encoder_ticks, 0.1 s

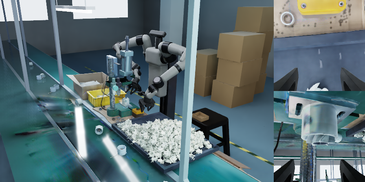R joints -68 44 -108 -137 -100 13 -70, 303 25 153, 71 18 -68, -24 97 0, 53. L joints -51 86 -71 -113 7 0 -53, 324 274 95, -4 -32 -94, -99 13 0, 50. Camera 1281 1545 823, -54 -77 -34, -82 57 0
1277,2545,815,488,915,2191,1250,53,1466,3030,1238,758,2128,2051,1441,50

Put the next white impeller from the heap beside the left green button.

1277,2535,824,494,924,2182,1250,54,1481,3039,1254,811,2121,2011,1440,51
